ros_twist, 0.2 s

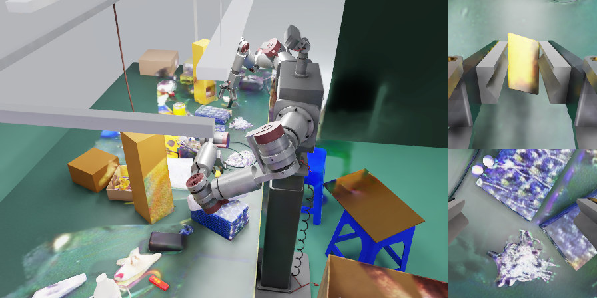R 315 -462 197, 30 2 -95, 62 -76 18, 83. L 277 12 80, -7 -51 -86, -99 -4 11, 26. Camera 62 1369 1151, 11 -82 -56, -99 -14 0

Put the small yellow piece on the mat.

right_twist: {linear: {x: 0.000, y: 0.000, z: 0.000}, angular: {x: 0.00, y: 0.00, z: 0.00}}
right_gripper: {position: 0.083}
left_twist: {linear: {x: -0.144, y: -0.134, z: -0.060}, angular: {x: -0.03, y: -0.35, z: -0.85}}
left_gripper: {position: 0.003}
